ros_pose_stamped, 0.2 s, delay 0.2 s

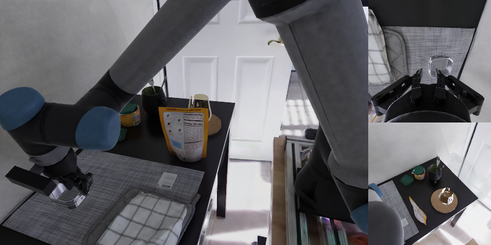R 599 184 77, 13 -25 -96, 99 -1 14, 38. Camera 173 506 536, 30 -79 -54, -94 -32 -6
pose: {position: {x: 0.5988, y: 0.1840, z: 0.0770}, orientation: {x: 0.709, y: 0.691, z: -0.040, w: 0.134}}
gripper: {position: 0.0376}

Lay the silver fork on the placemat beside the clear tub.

pose: {position: {x: 0.5997, y: 0.1863, z: 0.0833}, orientation: {x: 0.709, y: 0.691, z: -0.037, w: 0.135}}
